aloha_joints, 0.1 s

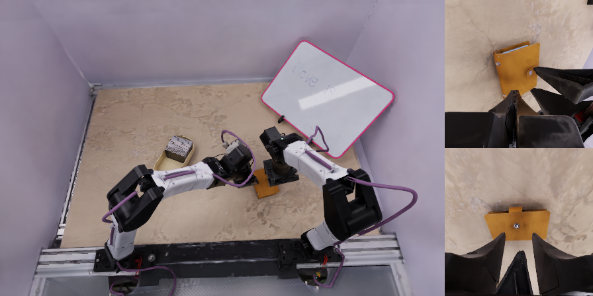R joints 22 91 58 -57 10 103, 249 -202 52, 4 -17 -99, -99 -14 -2, 42. L joints -58 116 77 -12 1 -71, 243 -144 52, 31 -54 -78, 13 -79 60, 0. Camera -86 -27 938, 47 0 -88, -4 -100 -2
[-1.007, 2.031, 1.352, -0.212, 0.016, -1.241, 0.00, 0.378, 1.592, 1.014, -0.998, 0.169, 1.796, 0.47]

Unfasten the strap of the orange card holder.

[-1.013, 2.053, 1.365, -0.205, 0.003, -1.258, 0.00, 0.363, 1.593, 1.016, -0.989, 0.169, 1.749, 0.47]
